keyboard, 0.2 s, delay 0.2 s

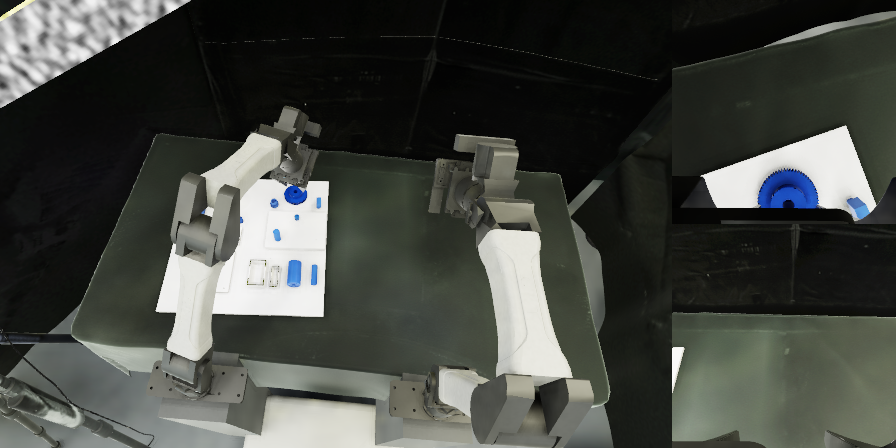R 254 657 443, 5 65 76, 100 1 -8, 73. L -87 846 615, 15 90 42, 94 0 -35, 47. Camera 899, 2 86 51, 100 -3 0

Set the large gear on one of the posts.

L> f1 s1 z2
